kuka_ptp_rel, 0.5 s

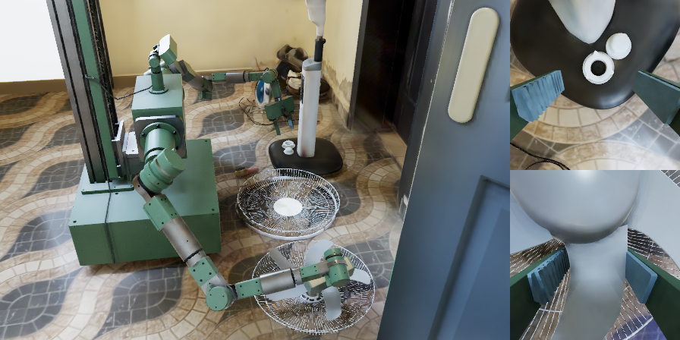R joints 133 -47 -105 -68 66 102 -106, 507 -498 82, 11 37 -92, 95 25 21, 59. L joints -119 -44 119 -95 -63 83 33, 556 502 124, 20 -28 -94, -84 -55 -2, 83. Camera 123 -1551 1311, 11 82 -56, 99 -14 0

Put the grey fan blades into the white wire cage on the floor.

R: PTP_REL {A1 -0.64, A2 -0.11, A3 -0.11, A4 0.36, A5 -0.10, A6 -0.83, A7 -0.43}
R: GRIP(18.3)
L: GRIP(83.8)
